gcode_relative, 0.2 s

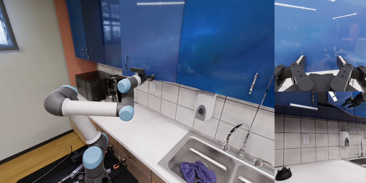R 496 -13 606, 98 18 0, 18 -98 0, 70. Camera -235 -624 872, 65 65 -38, 71 -71 0

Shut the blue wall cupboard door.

G91 G1 X11.0 Y3.3 Z-0.1 A0.0 B0.0 C-1.5 S69.6
